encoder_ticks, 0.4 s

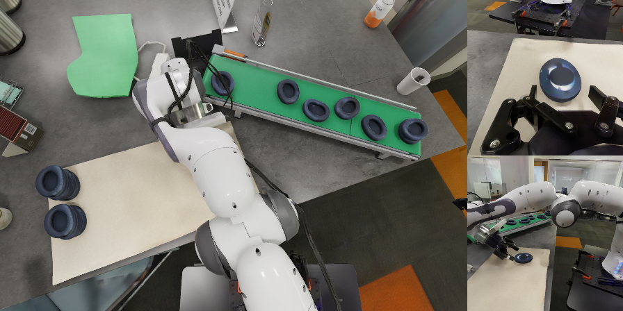R joints 25 80 -9 -27 6 53 -4, 509 205 36, -75 -33 -58, -40 91 0, 88. Camera 291 202 818, 32 -9 -94, -1 -100 9
2332,2959,1951,1740,2115,2650,1997,88

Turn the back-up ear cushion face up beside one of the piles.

2358,2845,1946,1508,2100,2748,1983,88
